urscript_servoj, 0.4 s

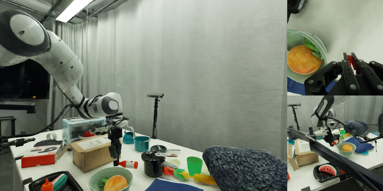R joints 34 33 -17 -101 -3 121 74, 589 156 79, -12 -25 -96, 78 57 -25, 14. Camera 192 -406 429, 72 69 -3, 69 -72 1
servoj([0.5957, 0.5707, -0.3018, -1.7628, -0.0580, 2.1199, 1.2873])
rq_move(215)

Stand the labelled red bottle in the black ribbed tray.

servoj([0.6098, 0.5506, -0.3097, -1.7769, -0.0764, 2.0895, 1.2894])
rq_move(255)
